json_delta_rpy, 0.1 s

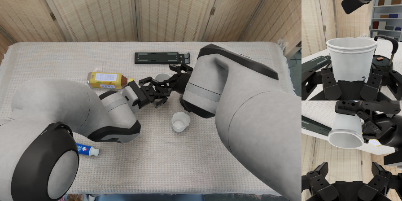R 581 -101 196, 66 56 -50, -64 77 3, 85. L 588 -115 92, 49 -86 -16, -87 -50 0, 58. Camera 197 -29 856, 39 -3 -92, -7 -100 0

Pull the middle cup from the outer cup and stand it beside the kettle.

{"right": {"position": {"x": 0.4, "y": 0.0, "z": 0.0}}, "left": {"grip": 0.67}}
